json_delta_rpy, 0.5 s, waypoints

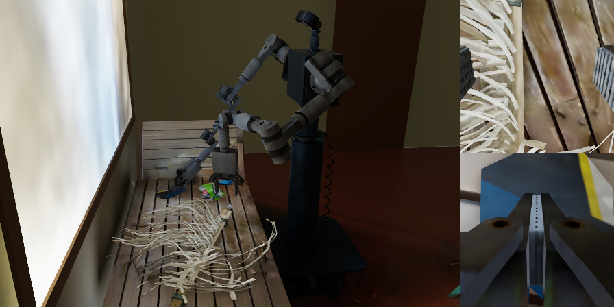R 615 -121 23, 70 13 -71, 19 -98 1, 0. L 371 297 199, -6 -16 -99, -94 34 0, 71. Camera 509 1777 909, -10 -93 -34, -99 10 0

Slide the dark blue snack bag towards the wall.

{"right": {"position": {"x": 2.6, "y": 20.5, "z": -0.2}, "rotation": {"roll": -0.1, "pitch": -0.6, "yaw": 1.4}}, "left": {"position": {"x": 0.1, "y": 0.0, "z": 0.1}, "rotation": {"roll": 0.0, "pitch": 0.0, "yaw": 0.1}, "grip": 0.87}}
